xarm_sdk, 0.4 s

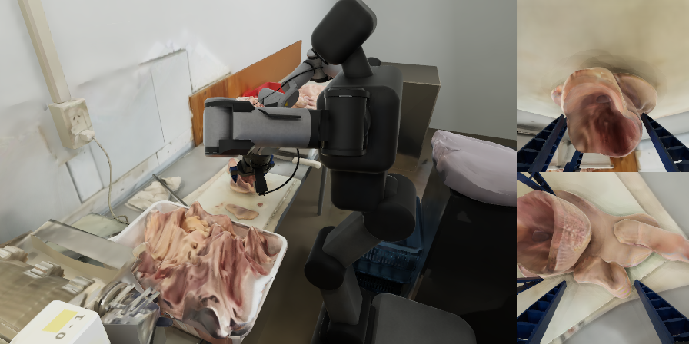R 364 -95 31, 18 34 -92, 80 -60 -7, 91. L 347 0 43, 34 -36 -87, 73 69 0, 100. Camera -89 910 677, 34 -78 -52, -92 -40 0
right.set_servo_cartesian([363.5, -95.2, 31.1, -175.7, -22.1, 51.5])
right.set_gripper_position(766)
left.set_servo_cartesian([346.6, 0.3, 43.4, 179.9, 29.8, 133.3])
left.set_gripper_position(842)

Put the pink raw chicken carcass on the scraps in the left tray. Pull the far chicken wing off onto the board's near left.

right.set_servo_cartesian([367.0, -89.7, 26.7, -175.8, -22.1, 51.7])
right.set_gripper_position(762)
left.set_servo_cartesian([347.4, 0.3, 44.3, 179.8, 29.8, 133.4])
left.set_gripper_position(849)
